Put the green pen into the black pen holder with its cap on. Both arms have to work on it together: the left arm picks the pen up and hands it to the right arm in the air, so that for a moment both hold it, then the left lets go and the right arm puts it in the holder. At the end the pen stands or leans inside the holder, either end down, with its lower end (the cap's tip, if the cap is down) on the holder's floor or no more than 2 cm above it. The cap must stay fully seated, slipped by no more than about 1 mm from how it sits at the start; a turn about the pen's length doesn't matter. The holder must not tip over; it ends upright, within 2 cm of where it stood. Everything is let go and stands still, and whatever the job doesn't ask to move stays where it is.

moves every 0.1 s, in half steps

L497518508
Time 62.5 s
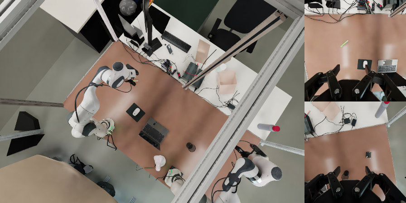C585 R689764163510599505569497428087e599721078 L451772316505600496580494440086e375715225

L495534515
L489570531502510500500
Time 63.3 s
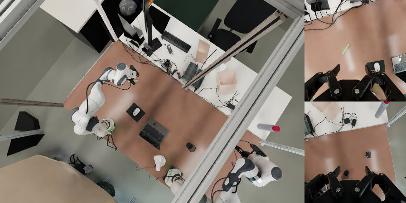C585 R689764163510599505569497428087e599721078 L447806330504600497558495419086e379718234

L472658577507560505490
L473658573507560505479
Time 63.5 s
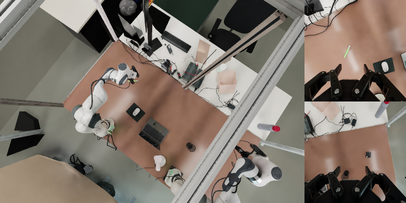C585 R689764163510599505569497428087e599721078 L445818335503600497546496411077e381720239

L473660571505560506488
L477662565505560506478
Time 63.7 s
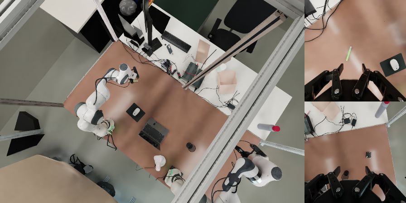C585 R689764163510599505569497428087e599721078 L443831340502600498532497405066e384724244

L478664561505560506488
L483658550504548504478
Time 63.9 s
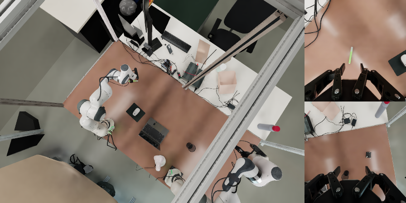C585 R689764163510599505569497428087e599721078 L442844344501600498519498402055e387728250

L488648541504538504488
L495624529502524504489
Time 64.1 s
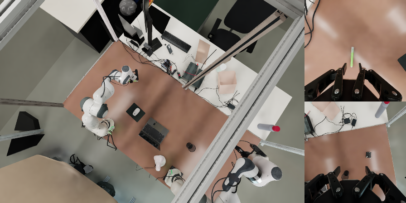C585 R689764163510599505569497428087e599721078 L440856347501600499511499401044e389732255

L498604520502516502500
L504572516502510502500
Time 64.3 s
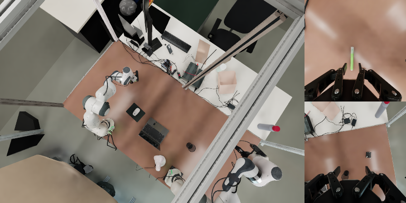C585 R689764163510599505569497428087e599721078 L440864347500600499509499400043e391736259

L504548516502508500500
L503522514502508500500
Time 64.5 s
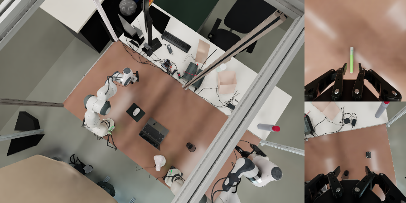C585 R689764163510599505569497428087e599721078 L440868347500600499508499400043e392737260

L503506514502506500500
L503498514502506500500
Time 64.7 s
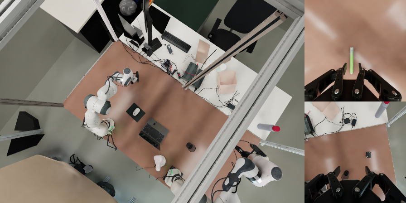C585 R689764163510599505569497428087e599721078 L440869347500600499508499400043e392738261

L503496514502506500500
L503496512502506502500
L503496512502506502500
